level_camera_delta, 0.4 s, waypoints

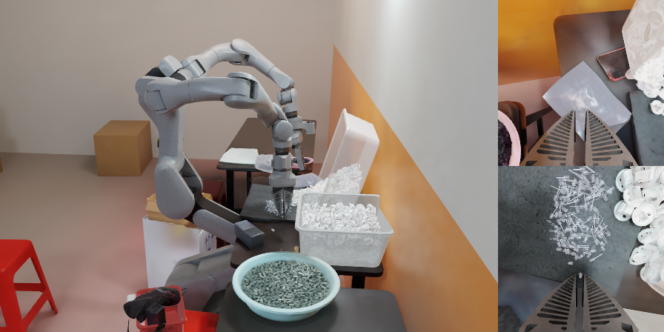R 131 795 1640, 3 99 -10, 99 -2 11, 10. L 252 758 2068, 21 97 -15, -29 -9 -95, 18. Camera 819, 0 34 94, 100 0 0

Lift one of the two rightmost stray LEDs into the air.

R501508500500500500501 L500500500500500500501
